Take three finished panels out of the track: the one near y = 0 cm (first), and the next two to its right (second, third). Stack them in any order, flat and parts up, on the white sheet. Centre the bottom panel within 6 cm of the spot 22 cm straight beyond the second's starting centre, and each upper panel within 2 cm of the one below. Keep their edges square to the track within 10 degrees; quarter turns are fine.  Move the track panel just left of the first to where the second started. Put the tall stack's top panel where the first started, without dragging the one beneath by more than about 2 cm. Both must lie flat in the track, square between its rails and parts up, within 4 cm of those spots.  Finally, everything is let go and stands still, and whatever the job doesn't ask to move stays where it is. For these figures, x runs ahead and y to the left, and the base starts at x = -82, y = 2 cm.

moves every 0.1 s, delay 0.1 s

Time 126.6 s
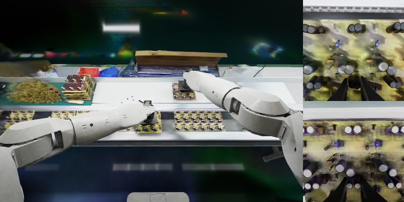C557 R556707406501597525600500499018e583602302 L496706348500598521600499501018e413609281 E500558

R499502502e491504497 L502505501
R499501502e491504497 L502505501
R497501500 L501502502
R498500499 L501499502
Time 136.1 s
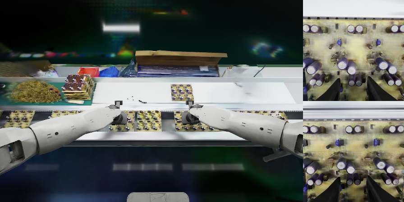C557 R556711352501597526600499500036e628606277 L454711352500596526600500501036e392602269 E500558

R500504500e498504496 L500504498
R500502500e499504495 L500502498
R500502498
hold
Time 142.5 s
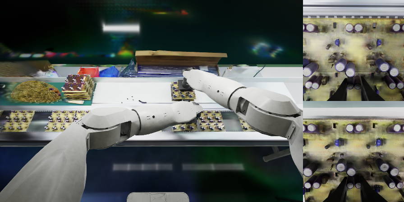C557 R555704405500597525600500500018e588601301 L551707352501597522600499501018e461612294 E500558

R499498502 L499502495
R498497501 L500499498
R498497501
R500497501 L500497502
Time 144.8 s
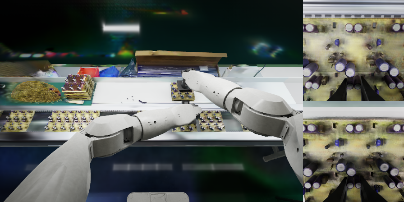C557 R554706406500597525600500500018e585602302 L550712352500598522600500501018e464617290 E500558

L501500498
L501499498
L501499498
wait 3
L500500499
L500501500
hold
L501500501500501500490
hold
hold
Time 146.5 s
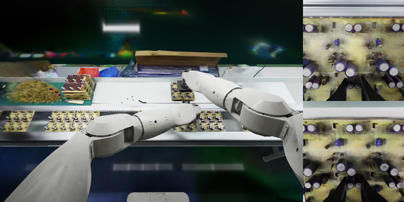C557 R554706406500597526600500500026e584602302 L551712352501598522600499500027e464617290 E500558

L498498501
L499498500
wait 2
R500492500 L500492500
R500485500 L500485500
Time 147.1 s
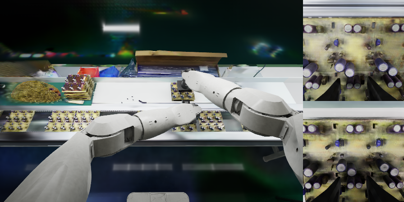C557 R554706406501597526600499500036e585601302 L551712352501598522600499500036e464616290 E500558

R501473498 L499473500
R509463497 L495464503
R519470488 L483459508e473450537
R526481479 L474457511e466453532
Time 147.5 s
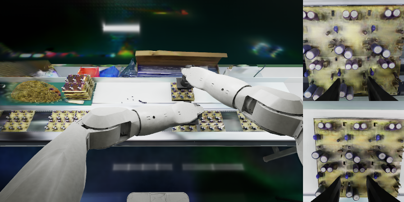C557 R553696404500597526600499501036e595599301 L551706348501598520600499499036e460610296 E500558

R529494471 L464467508e460464520
R530504465 L457481506
R528507464 L457491500
R526504467 L458494494
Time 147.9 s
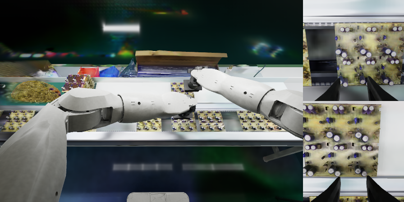C557 R562693394500596527600499501036e613597295 L540694351502598522600498500036e446598303 E500558

R526502468 L461491496
R526502468 L460490499
R527503468 L464489502
R528503467 L468491501
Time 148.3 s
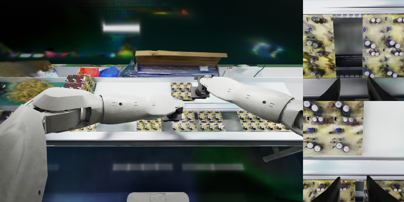C557 R570694383500596527600500501036e626596287 L525693348501598521600499499036e433595301 E500558

R527503467 L481495501
R527502467 L493497500
R527502468 L502498500
R527502467 L503497500
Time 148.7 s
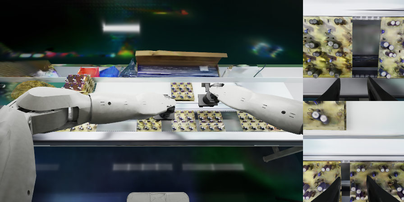C557 R579695370499597526600501501036e638594278 L518692348500598521600500501036e426593300 E500558

R527502468 L502497501
R525502469 L500498501
R517502480 L501498501
R513506484e509502484 L500498501
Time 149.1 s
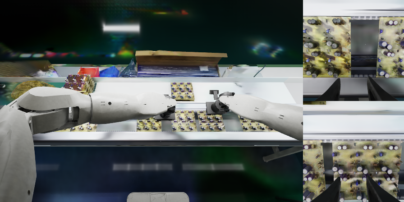C557 R589696359500597526600500500036e646591270 L518691348500598521600500500036e426593300 E500558

R511508487e506504486
R507512483
R507511483
R505509492
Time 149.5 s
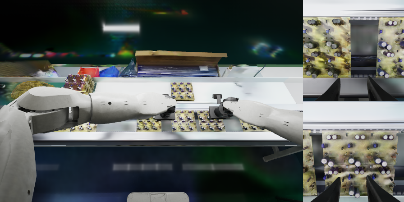C557 R592699354500597526600500500036e649592265 L518691348500598522600500500036e426593300 E500558

R505507498
R502507500
R501507501
R500507501
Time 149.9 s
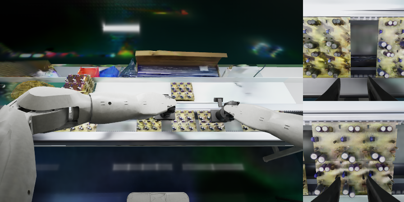C557 R594702352501597525600499500036e649593264 L518691348500598522600500500036e426593300 E500558

R498507500
R499507499
R500504498
hold
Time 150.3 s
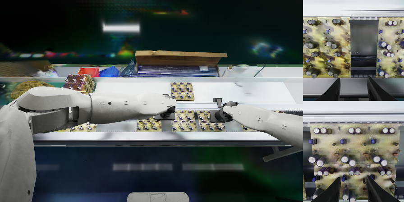C557 R594705352501597526600499500036e648594265 L518691348500598522600500500036e426593300 E500558

hold
hold
R500504501
R500508500
R501511500
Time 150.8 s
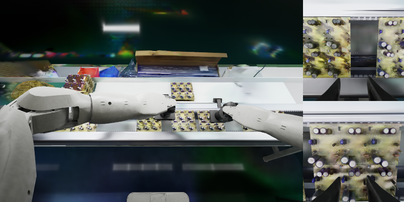C557 R594706353500597526600500500036e648594265 L518691348500598522600500500036e426593300 E500558

R499511499
R499508499
R499506500
R499507500
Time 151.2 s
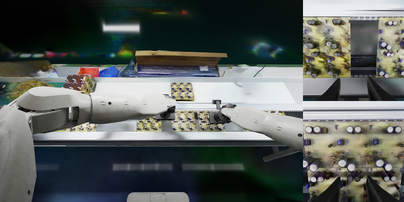C557 R594709352500597526600500500036e646596265 L518691348500598522600500500036e426593300 E500558

R500505500e497506497
R499505499e497506497
R500506497
R500506496
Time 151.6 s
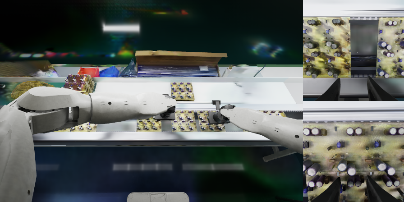C557 R594712353500596526600500500036e645598265 L518691348500598522600500500036e426593300 E500558

R499502499
hold
hold
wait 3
R500499500500500500464
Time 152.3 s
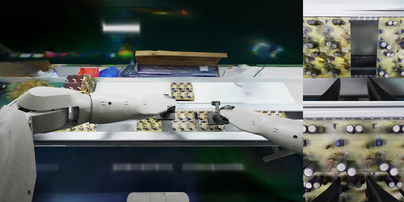C557 R594713352500597526600500500036e645599265 L518691348500598522600500500036e426593300 E500558

R500499500500500500464
R500499500500500500478
R500499500500500500483
R500499500500500500483
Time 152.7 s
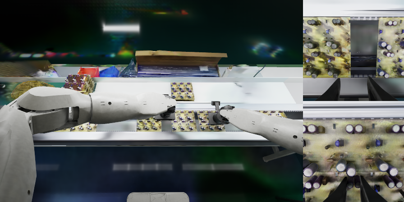C557 R594713352500597526600500500018e645598265 L518691348500598522600500500036e426593300 E500558

R500499500500500500483
R500492500
R500484500
R499471501
R499462502
R495461514
R490464527
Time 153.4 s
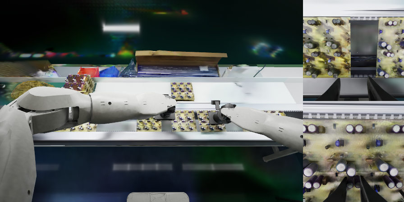C557 R593705351500597524600499501018e647596264 L518691348500598522600500500036e426593300 E500558

R483471532
R475477532
R481486521
R482488523
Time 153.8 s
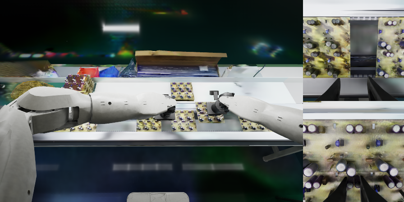C557 R587697361501597525600499501018e644595269 L518691348500598522600500500036e426593300 E500558

R481489527
R490490522
R483490526
R478493528
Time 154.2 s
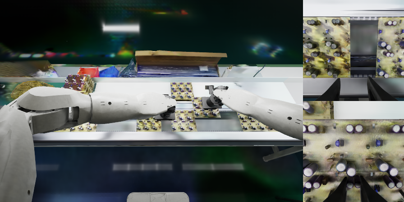C557 R583695368502597525600498500018e639596274 L518691348500598522600500500036e426593300 E500558

R484495522
R479492524
R478493528
R487494523
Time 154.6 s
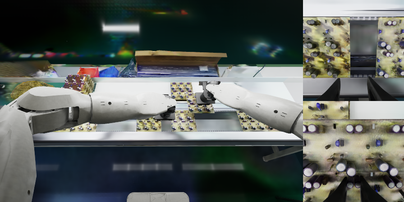C557 R576696376501597525600499501018e631598281 L518691348500598522600500500036e426593300 E500558

R482492524
R478493528e475494523
R486494523e481491520
R479488527
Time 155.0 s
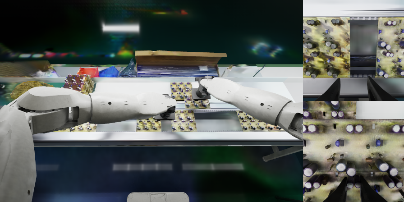C557 R571697384502597524600498500018e623599288 L518691348500598522600500500036e426593300 E500558

R476489532
R488493524
R481493523
R478494525
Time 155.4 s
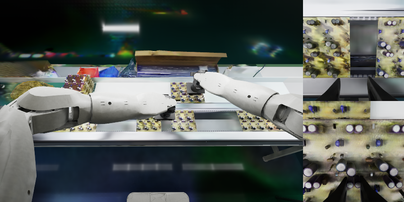C557 R564695393501597525600499500018e613598294 L518691348500598522600500500036e426593300 E500558

R487494523
R482493521
R484496519
R489498519
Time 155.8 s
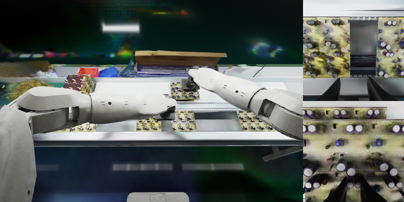C557 R559696400500597525600500500018e603598298 L518691348500598522600500500036e426593300 E500558

R488496516
R491499511
R495500508
R499502505
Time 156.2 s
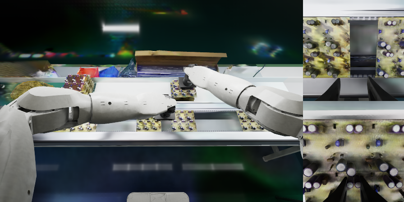C557 R555697405500597525600500500018e595599301 L518691348500598522600500500036e426593300 E500558

R500503504
R500504503
R498504503
R496502502
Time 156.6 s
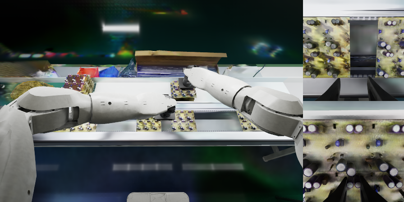C557 R555700405501597525600499500018e592600301 L518691348500598522600500500036e426593300 E500558

R497499502
R499498501
R500497501
R500497501
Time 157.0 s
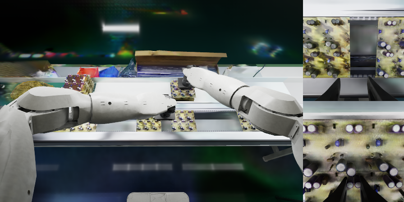C557 R554700406500597525600500500018e590600302 L518691348500598522600500500036e426593300 E500558

R500497501
R500498501
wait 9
R500499500500500500520
R500498500500500500520
R500498500500500500518
R501498500
R501498500
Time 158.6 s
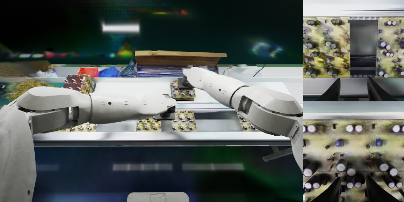C557 R554700406500597526600500500036e590600302 L518691348500598522600500500036e426593300 E500558

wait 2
R501491499
R500483499
R499466497
R505453497
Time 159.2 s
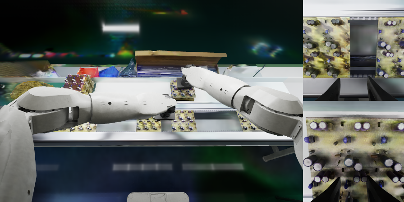C557 R552697405501597525600499501036e593599301 L518691348500598522600500500036e426593300 E500558

R506452495
R507459493
R504479493
R502493496
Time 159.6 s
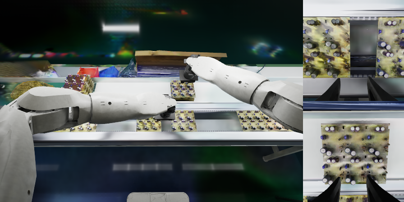C557 R554680404501596527600499500036e605594301 L518691348500598522600500500036e426593300 E500558

R502502497
R499501498
hold
R498499499
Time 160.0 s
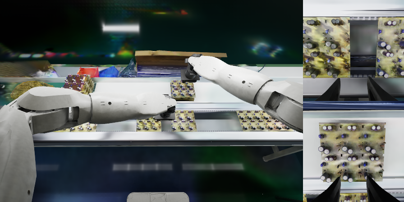C557 R555679404501596527600499500036e607593300 L518691348500598522600500500036e426593300 E500558

hold
hold
hold
hold
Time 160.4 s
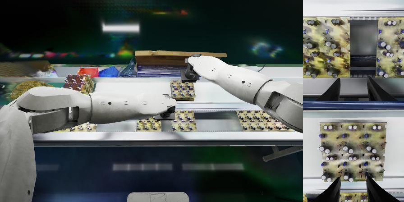C557 R555679403501596526600499500036e607593300 L518691348500598522600500500036e426593300 E500558

hold
hold
hold
hold
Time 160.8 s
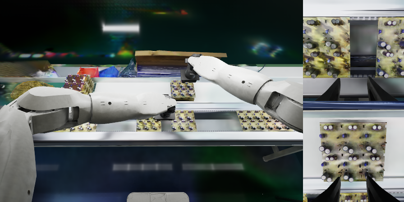C557 R555679403501596526600499500036e607593300 L518691348500598522600500500036e426593300 E500558

hold
hold
hold
hold
